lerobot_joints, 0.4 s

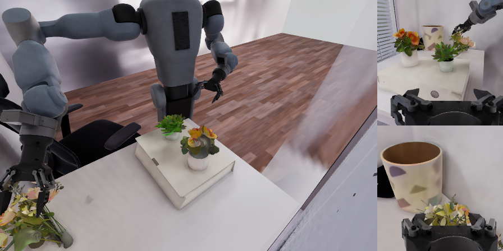R joints -117 2 68 98 104 -11 31, 542 -616 145, 74 -34 -58, -42 -91 1, 82. L joints 111 -62 -38 -142 -12 13 40, 253 31 143, 52 -80 -32, -84 -54 0, 103. Camera 903 -339 592, -71 33 -63, 42 91 0
{"right_j1.pos": -117.1, "right_j2.pos": 1.8, "right_j3.pos": 68.1, "right_j4.pos": 97.9, "right_j5.pos": 103.8, "right_j6.pos": -10.8, "right_j7.pos": 30.7, "right_grip.pos": 79, "left_j1.pos": 110.6, "left_j2.pos": -61.6, "left_j3.pos": -37.6, "left_j4.pos": -141.7, "left_j5.pos": -11.6, "left_j6.pos": 13.0, "left_j7.pos": 40.2, "left_grip.pos": 100}

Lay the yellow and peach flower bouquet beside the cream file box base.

{"right_j1.pos": -113.9, "right_j2.pos": 6.0, "right_j3.pos": 72.7, "right_j4.pos": 102.1, "right_j5.pos": 102.4, "right_j6.pos": -18.0, "right_j7.pos": 33.9, "right_grip.pos": 39, "left_j1.pos": 110.6, "left_j2.pos": -61.6, "left_j3.pos": -37.6, "left_j4.pos": -141.7, "left_j5.pos": -11.6, "left_j6.pos": 13.0, "left_j7.pos": 40.2, "left_grip.pos": 100}
